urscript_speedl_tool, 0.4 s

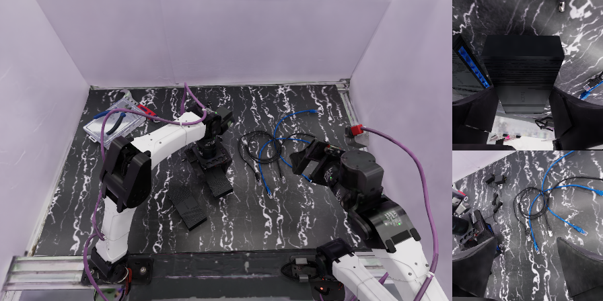R 216 593 348, -13 39 91, 92 40 -4, 86. L -44 776 397, -3 100 -3, 87 4 49, 65. Camera 843, 0 84 53, 100 0 0

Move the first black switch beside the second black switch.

speedl(in_tool([0.000, 0.000, 0.000, 0.00, 0.00, 0.00]), a=5) # right
rq_move(0) # right
speedl(in_tool([-0.132, 0.018, 0.006, 0.00, -0.01, -0.48]), a=5) # left
rq_move(136) # left
